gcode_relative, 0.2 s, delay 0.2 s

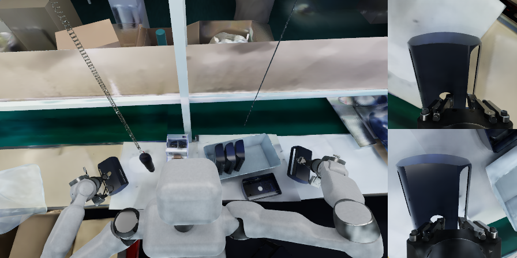R 325 -642 116, 53 -6 -85, 39 90 19, 24. L 279 458 107, 49 14 -86, -49 86 -14, 24. Camera -91 -48 1183, 52 0 -85, -4 -100 -2

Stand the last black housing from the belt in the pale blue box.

T1 G91 G1 X0.0 Y0.0 Z0.0 A0.0 B0.0 C0.0 S0.0
T2 G91 G1 X0.4 Y-0.2 Z-0.1 A0.0 B0.0 C0.0 S0.0
